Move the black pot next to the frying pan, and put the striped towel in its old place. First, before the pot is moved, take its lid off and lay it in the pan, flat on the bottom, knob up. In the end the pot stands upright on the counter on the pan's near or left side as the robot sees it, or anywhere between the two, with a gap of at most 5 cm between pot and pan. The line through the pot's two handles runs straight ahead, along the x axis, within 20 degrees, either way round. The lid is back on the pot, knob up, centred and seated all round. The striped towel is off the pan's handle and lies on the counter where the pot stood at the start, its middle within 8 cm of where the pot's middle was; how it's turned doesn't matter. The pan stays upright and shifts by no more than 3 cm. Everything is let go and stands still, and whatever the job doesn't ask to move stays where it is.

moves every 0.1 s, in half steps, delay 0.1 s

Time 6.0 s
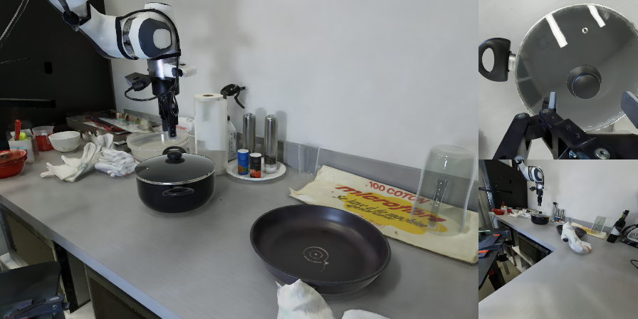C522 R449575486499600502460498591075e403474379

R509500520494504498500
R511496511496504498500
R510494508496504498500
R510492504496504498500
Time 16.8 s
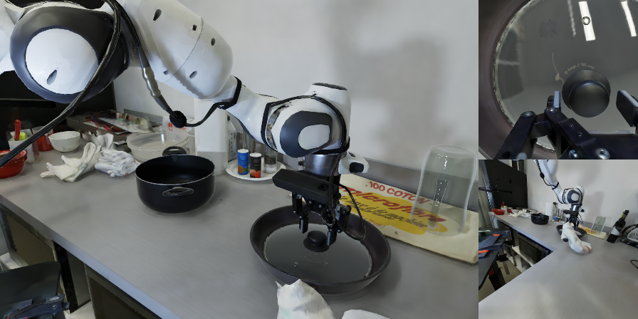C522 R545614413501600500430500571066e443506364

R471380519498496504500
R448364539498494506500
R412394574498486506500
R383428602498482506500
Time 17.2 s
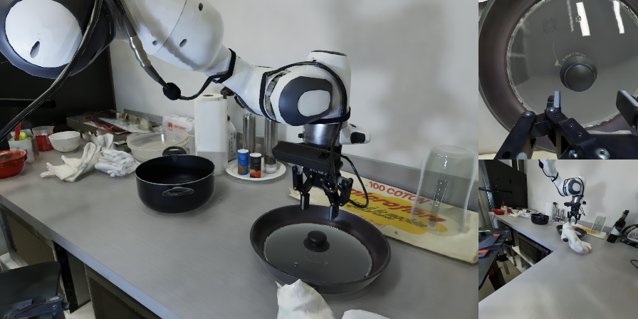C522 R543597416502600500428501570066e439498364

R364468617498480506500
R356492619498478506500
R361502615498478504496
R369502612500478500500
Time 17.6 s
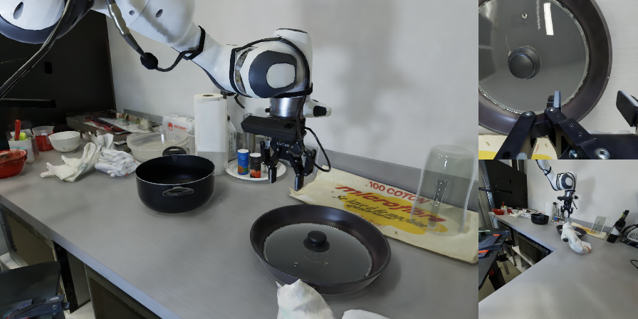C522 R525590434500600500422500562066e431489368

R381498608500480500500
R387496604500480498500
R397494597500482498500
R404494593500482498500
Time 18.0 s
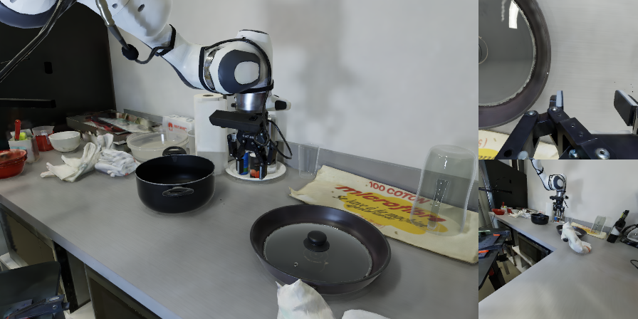C522 R506591451499600500416499554062e424485372

R414496586500484498500
R424496582500486498500
R433496573500486498500
R441498569500488498500
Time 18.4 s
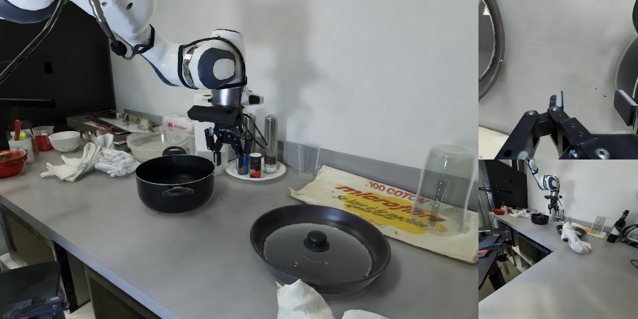C522 R491590464499600500412499547062e420484376

R451498560500490498500
R457498556500490500500
R464498548500492500500
R472498543500494500500
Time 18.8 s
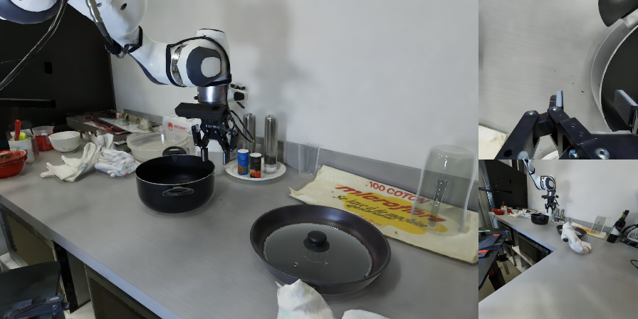C522 R482590472500600500409500542062e417484379

R482500535500496500495
R487500531500496500495
R497500524
R501500520
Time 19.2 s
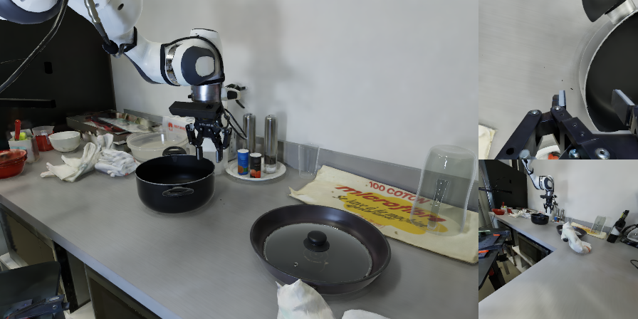C522 R478590475500600500408500540057e416484380

R505500518
R505500518
R505500518
R505500518
R505500516
R505502514
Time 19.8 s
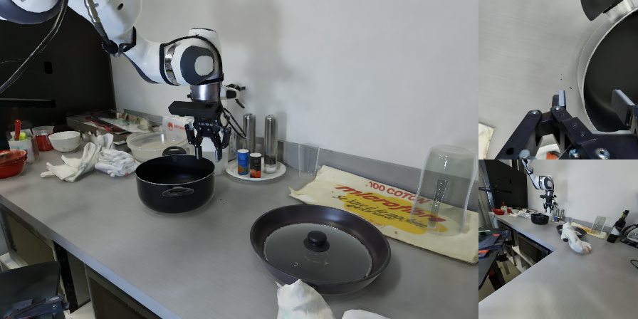C522 R478589476500600500408500539057e416484380

R504504510
R504506506
R502504504
hold
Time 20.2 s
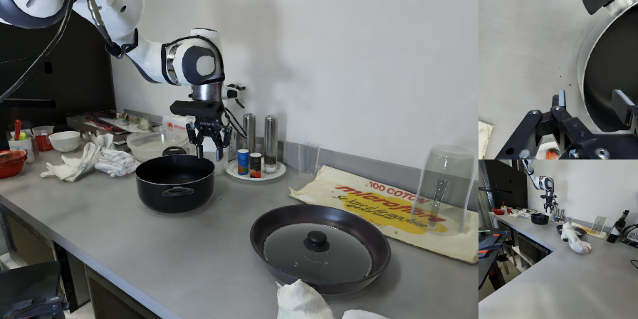C522 R479590477500600500408500539057e417485381

hold
hold
R498498498
R498498496
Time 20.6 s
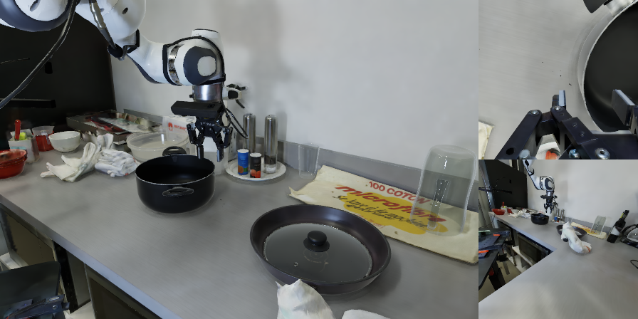C522 R479590478500600500408500539057e417486382

R498498496
R498498496
R498498496
R498498496
R498498496
R498498496
R498498496
R498498496
R498498496
R498514496500500500495
R498530496500500500495
R500564496500500500485
R502592498500500498489
R506602504502500498485
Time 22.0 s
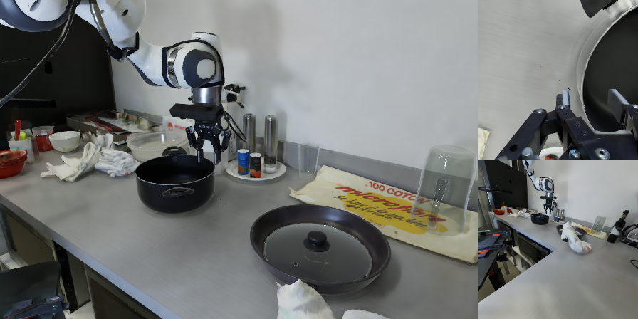C522 R478593476499600499408499539045e418486382

R510602506504500498493
R510578508504500498492
R512556509
R512534509
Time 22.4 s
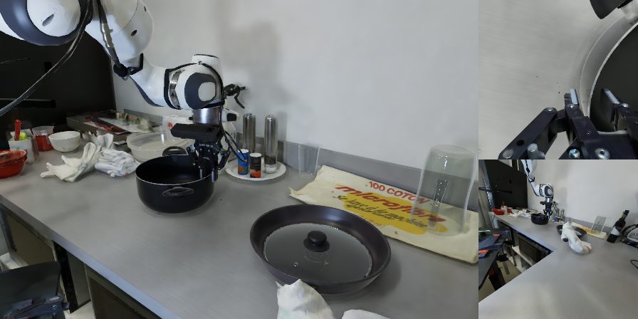C522 R477606476498600498408499539032e420490384

R511518511
R511512511
R511510511
R512512509
R512512509
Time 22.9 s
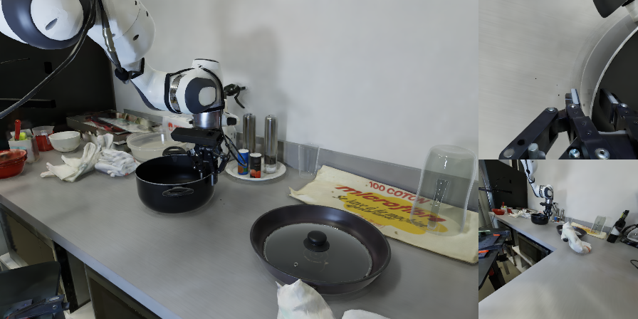C522 R477608476498600499408499539031e421492385

R510512508502500498469
R506510506502500498470
R504506506500500500473
R502502504500500500483
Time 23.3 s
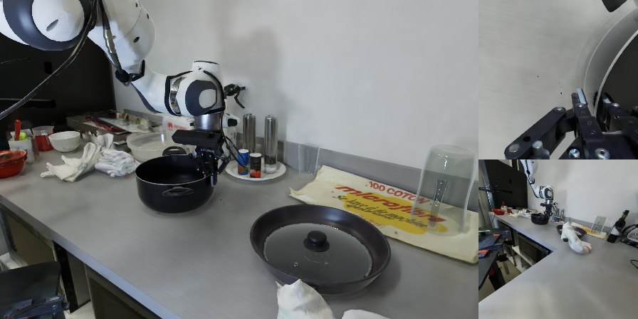C522 R478609476500600500408500539013e421492385

R502498504500500500493
R504498502
R504498502
R504498502
hold
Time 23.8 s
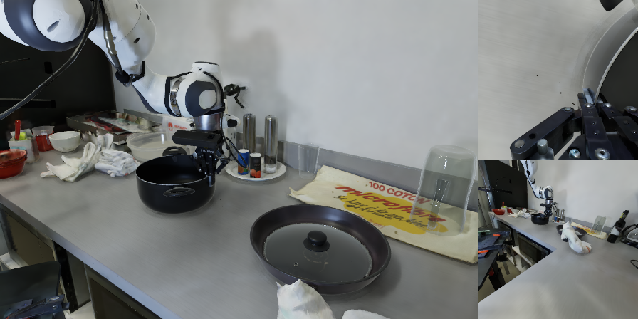C522 R478609477500600500408500539004e421492385

hold
hold
hold
hold
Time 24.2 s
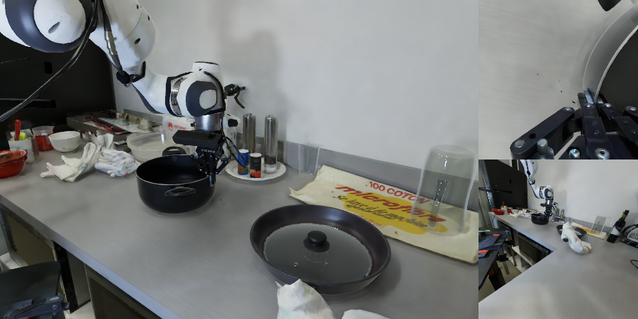C522 R479609477500600500408500539004e421493385

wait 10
R498490498
R498482498
R498460498
R498438498
R499428472502510500497
R497424448502522500496
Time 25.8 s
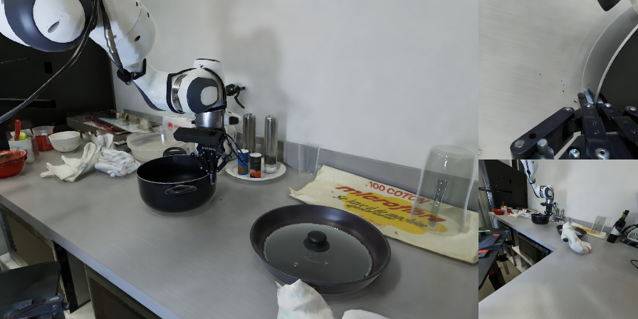C522 R480607476500600498408500540004e421492385

R492438414504538500496
R482454387504550502496
R470464373506558502496
R466470370508562502496
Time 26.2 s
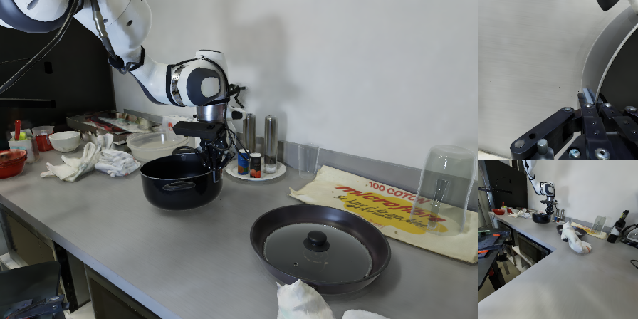C522 R483602465501600496415503553004e418486380

R458472374510564500496
R456470376512564499496
R452470382512564497496
R452470386512564497496
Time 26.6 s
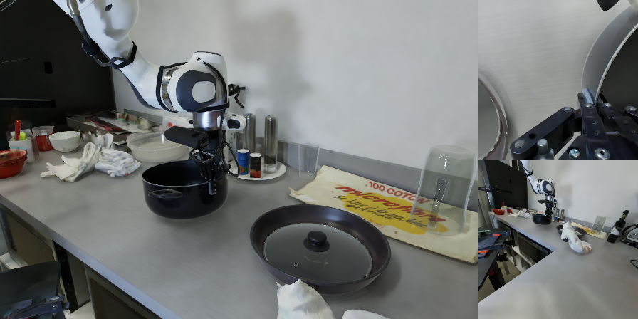C522 R481602447499600495434503575004e414477372

R451470390512564495496
R451470394512564495496
R449470400512564495496
R451470404512564495496
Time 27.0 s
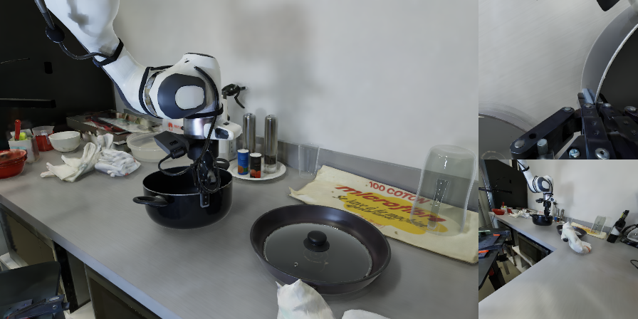C522 R477602430498600495459504591004e407470365

R452470410512564493496
R454470416512564493496
R454470422510566494496
R456472426510566492496
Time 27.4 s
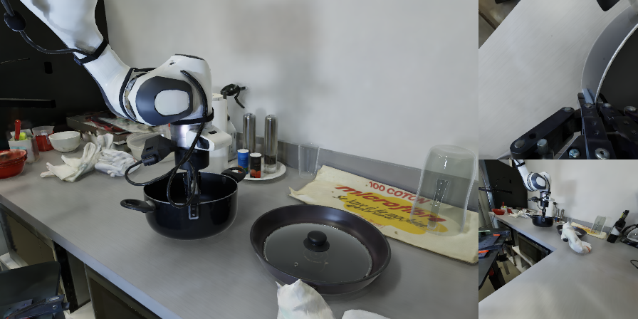C522 R473602416497600495487505599004e401465359

R459476438512562491496
R461482448512556491496
R472500465512540491496
R483514481512526491496
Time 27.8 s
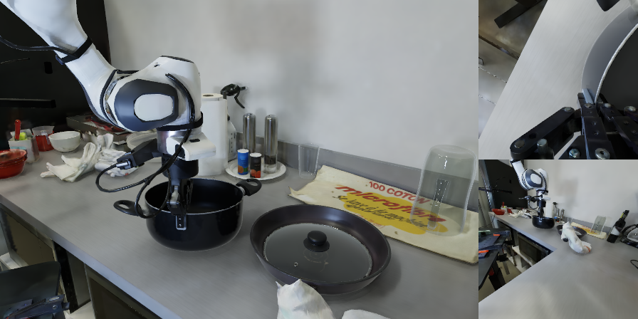C522 R468602406496600495513506599004e397462355

R492518494512516491496
R496518502512512491496
R500520504510510494496
R500524504508510496496
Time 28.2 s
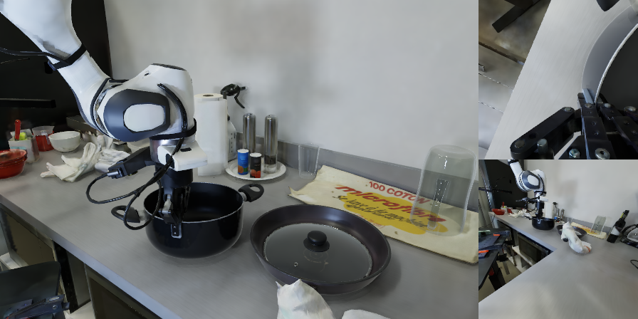C522 R466605404498600496518504598004e396462354

R498524504508510496496
R498524502506508498497
R496518502506508498497
R496514502506508498496
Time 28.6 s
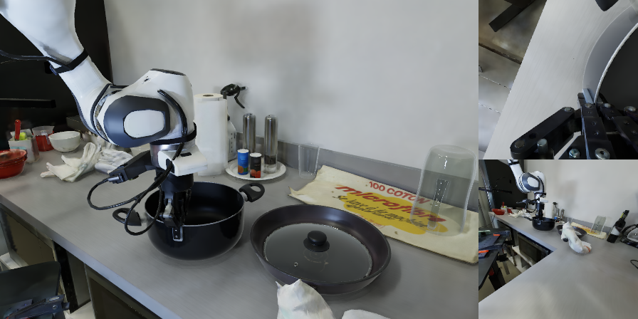C522 R467607404499600497519503598004e397463355

R496510502506508498496
R496510502506508498496
R496510502506508498497
R496510502506508498496
R494508500506508498497
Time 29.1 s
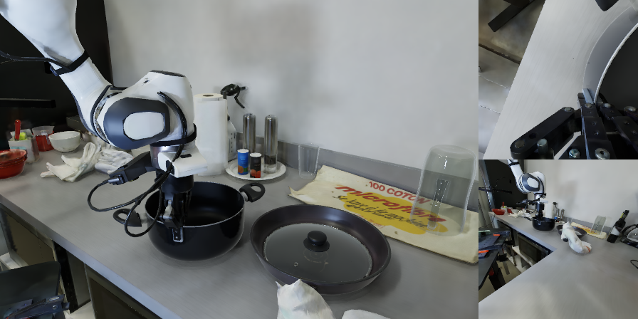C522 R467608404499600498520502598004e398463355

R494506500504506498496
R496502500
hold
hold
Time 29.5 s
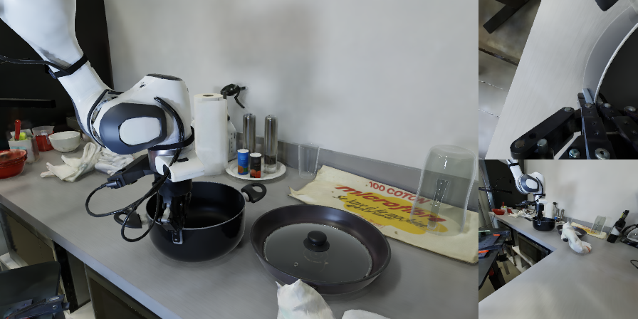C522 R466609404500600500523500597004e398463355

hold
hold
hold
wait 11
R498498498500498500532
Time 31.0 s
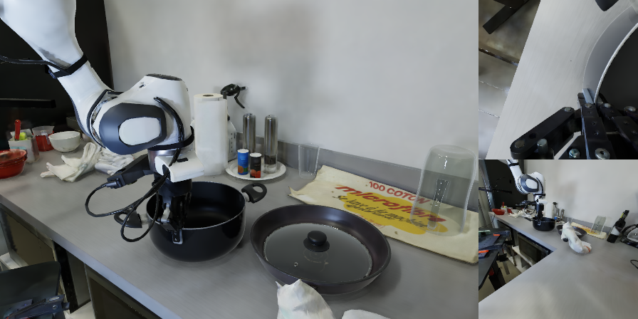C522 R466609404500600500523500597004e398463355

R498498498500498500532
R498498498500498500530
R498500500500498500520
R500500500498498502511
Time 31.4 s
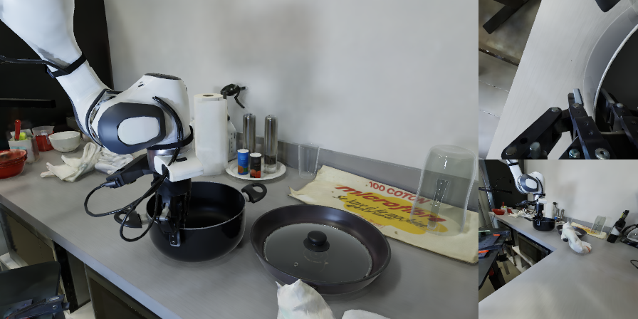C522 R466609404500600500523500597030e398463355

hold
hold
hold
hold
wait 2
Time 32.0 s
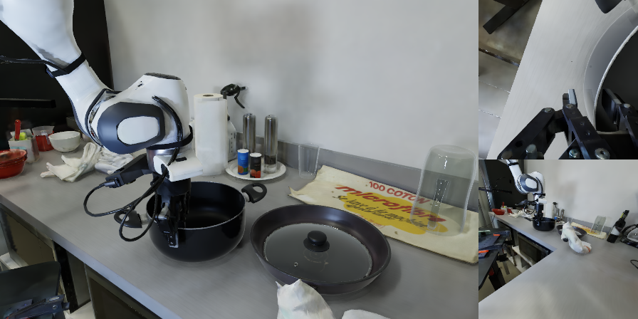C522 R466609404500600500523500597036e398463355

hold
R504500502
R504490502
R504478502
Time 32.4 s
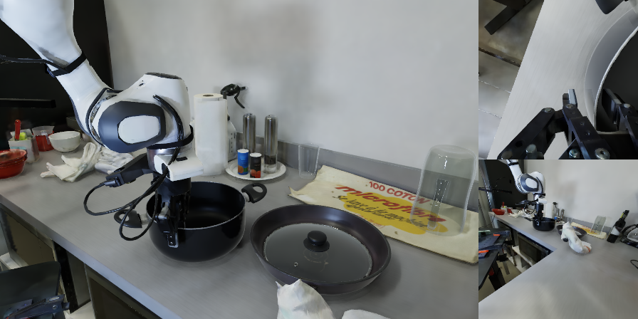C522 R466609404500600500522501597036e397463355

R502446502
R500414500
R522388503502498498500
R542374506504496498500
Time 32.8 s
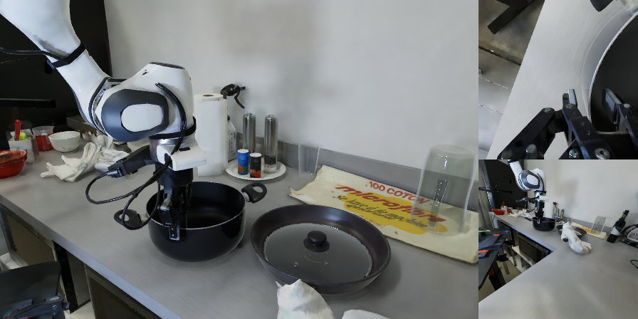C522 R467602404499600498522502598036e395461353

R591410510504490498509
R629454512504486500509
R661498514502482502513
R677528517500480504506
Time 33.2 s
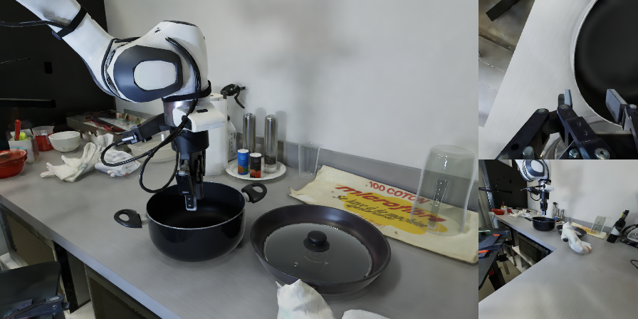C522 R479586406502600500516500599046e392461351

R683544525500480506511
R682548529500480506506
R674546532500482506510
R666540532500482504505
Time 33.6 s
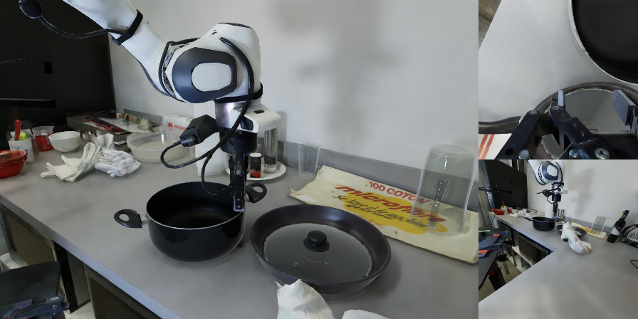C522 R503589407501600499505501600059e408468357

R652534531502484502508
R642530529502486502500
R627528526502488502507
R617526524502488502500
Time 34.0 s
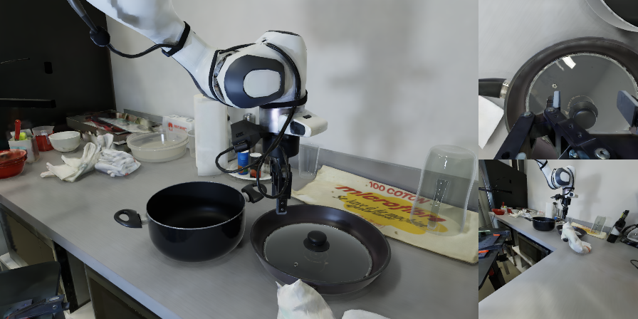C522 R523591409501600499496501600067e423479362

R605526525502490502506
R593524523502490502500
R579522522502492502500
R569522521502494500500
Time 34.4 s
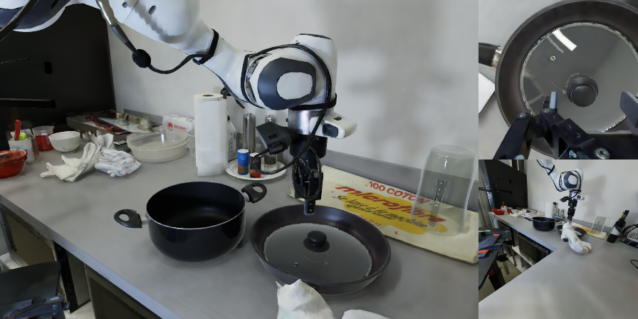C522 R536593410500600499490501600073e432489364

R555520519
R545518518
R531516515
R521514513
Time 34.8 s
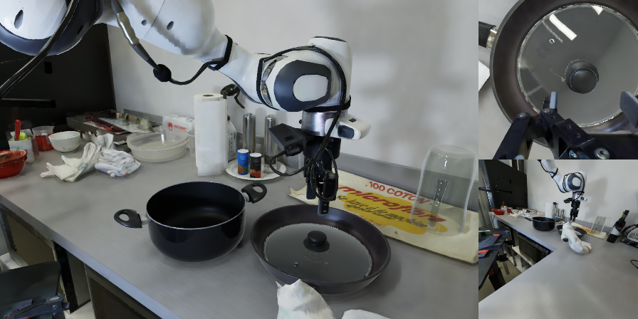C522 R543594412500600499488501599073e436495366

R515512511
R510512510
R508510510
R508512510
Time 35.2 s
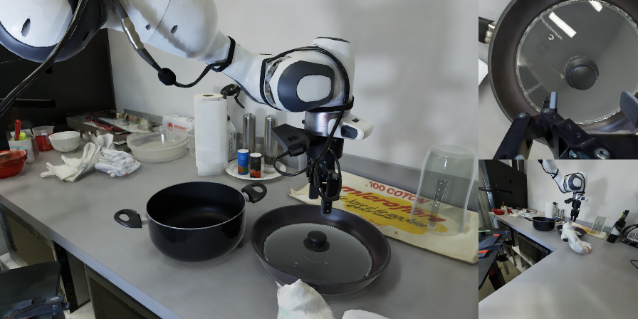C522 R544594412500600499488501599073e437497366

R506512508
R504508506
R504504504
hold
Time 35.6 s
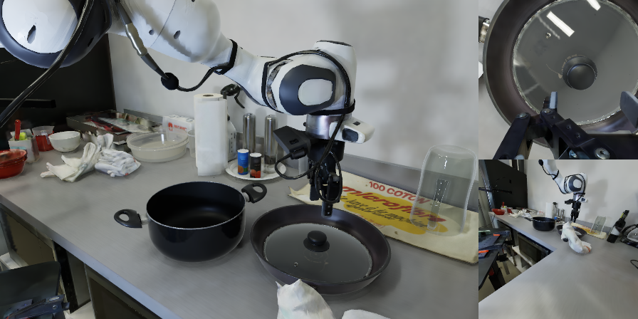C522 R545596413500600500488500599073e438499366

hold
hold
hold
hold
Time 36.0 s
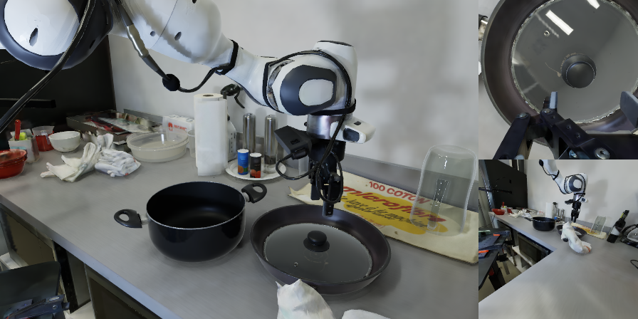C522 R545596413500600500488500599073e438499366

R496500498
hold
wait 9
R498510498
R498520498
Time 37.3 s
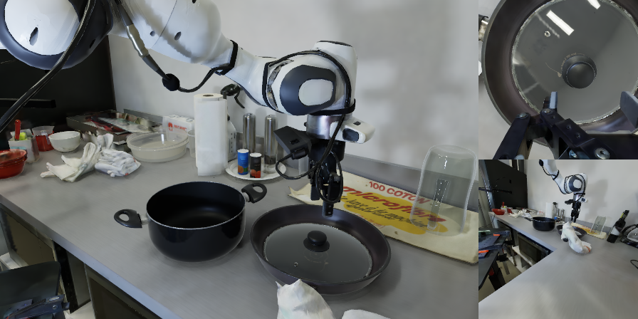C522 R545596413500600500488500599073e438499367

R500546500
R502568502
R508584504502498498495
R512590505502498496495
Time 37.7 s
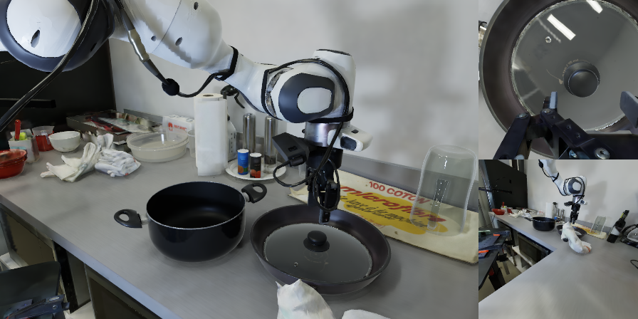C522 R543601413498600499488501599073e439500367

R514580505502498496495
R514568507
R514546507
R516532507
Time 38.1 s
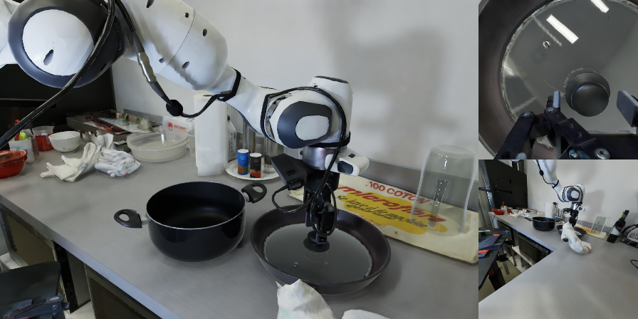C522 R543613412497600499488501599067e441505368

R516518507504500494500
R516510509504500494500
R516506507
R514506507
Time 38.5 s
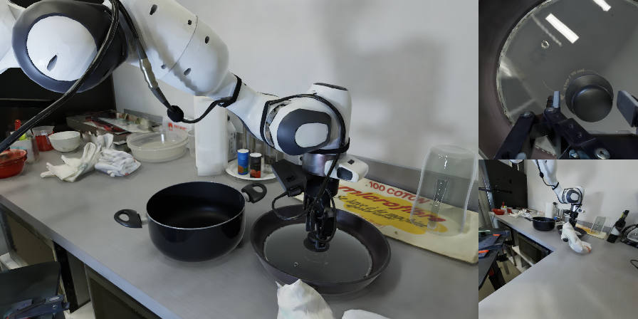C522 R543615412498600499488501599067e441506368

R514506507
R512506507
R510506506502500498460
R508506504500500498460
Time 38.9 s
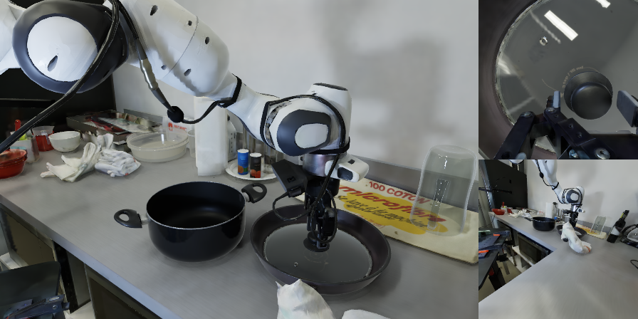C522 R544615413499600500488500599066e441507368

R506504504500500500460
R506500504500500500460
R506500502500500500460
R506500502500500500460
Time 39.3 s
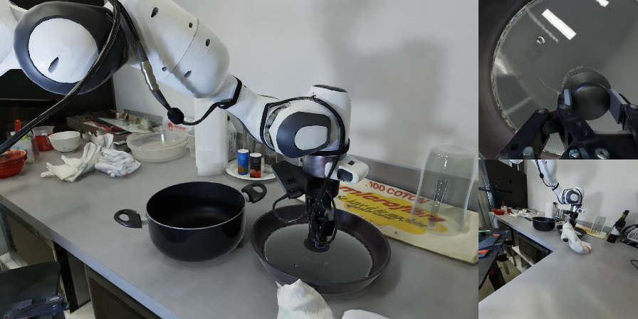C522 R544616413500600500488500599046e441507368

R504500502500500500460
R504500500
hold
hold
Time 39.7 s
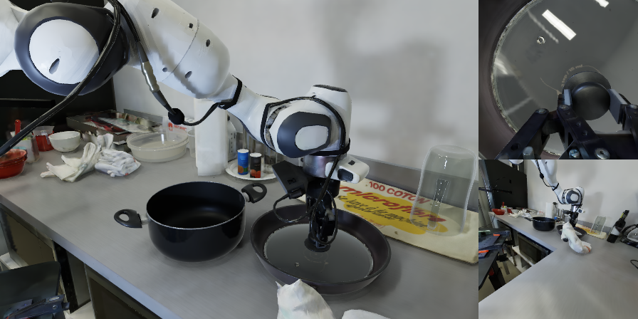C522 R545616413500600500488500599046e442507368

hold
hold
hold
hold
hold
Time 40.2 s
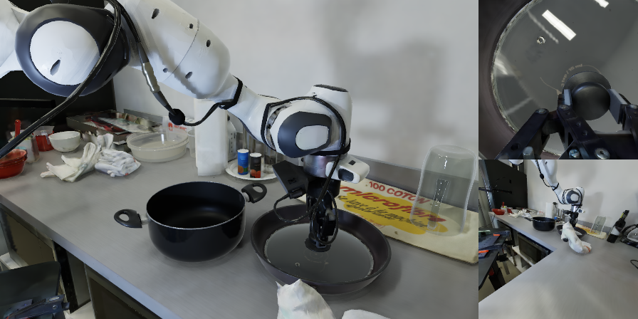C522 R545616413500600500488500599046e442508368

R500482500
R500464500
R500418500
R498372498
R492326498
R484296497
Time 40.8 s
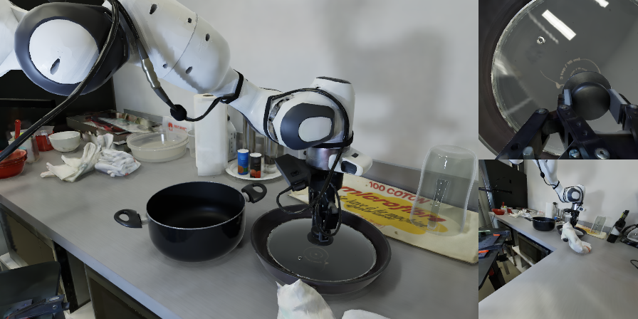C522 R546610414500600500488500599046e441506368

R444308505
R408332512500504502490
R365388525500508502490
R331436528498512504490
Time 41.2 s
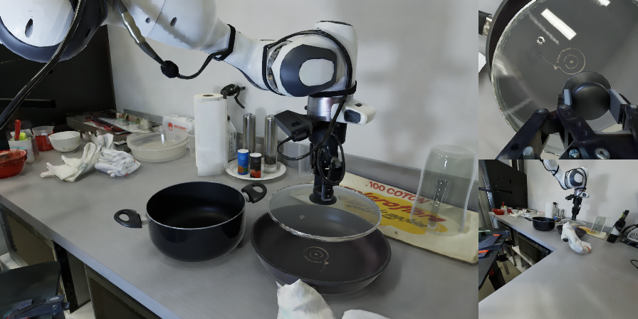C522 R544585416501600501488499599046e435495367

R311468527498514504490
R307482523498516500490
R307484517500516498490
R308480513500516498490
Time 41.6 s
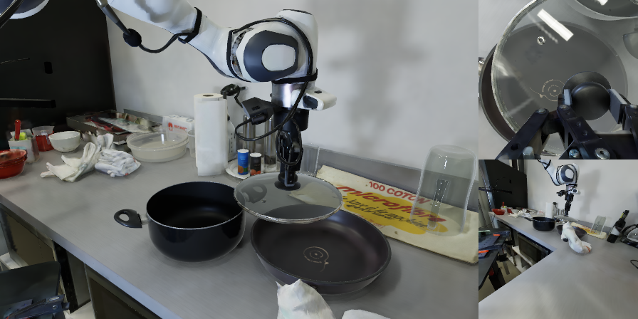C522 R524582424499600500491500600046e424483367

R308476509500516498490
R310474509500516496490
R318476509500516494490
R326476506500516494490
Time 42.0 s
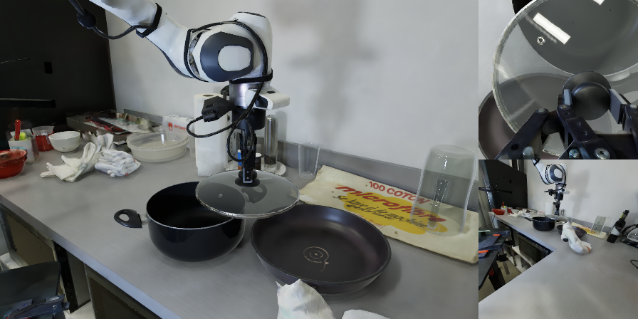C522 R501583430497600500497500600046e412473365

R344480502500514494490
R358482497500512494490
R387494489500510492490
R413504484500510492490
